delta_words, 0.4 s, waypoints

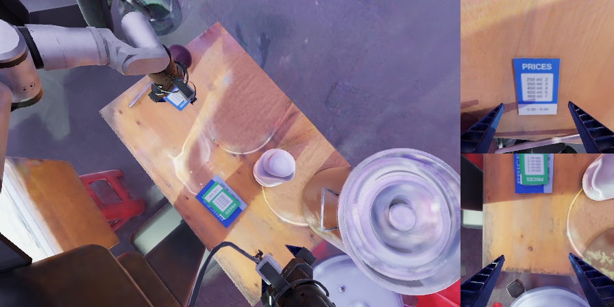R 127 580 -220, -19 96 18, 68 0 73, 96. L -210 718 330, -2 100 1, -64 0 -77, 95. Camera 761, 1 99 13, 100 -1 0

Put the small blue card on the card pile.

R tipaway 0 close 1 L down 32 near 1 tipnear 2 ccw 1 tipright 3 open 1
